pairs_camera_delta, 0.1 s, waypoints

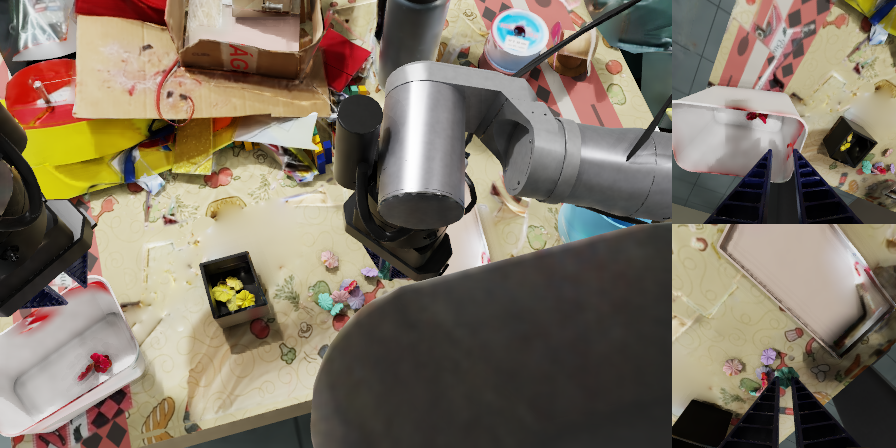R 60 50 809, 0 35 94, 80 56 -21, 14. L -267 65 702, 0 36 93, 70 -67 26, 23. Camera 836, 0 -36 -93

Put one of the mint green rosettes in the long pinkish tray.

R: position x=+59 y=-22 z=+32 rotation rx=-0.4 ry=-0.4 rz=+0.2 grip=-14 | L: position x=+0 y=+0 z=+0 rotation rx=+0.0 ry=+0.0 rz=+0.1 grip=-1
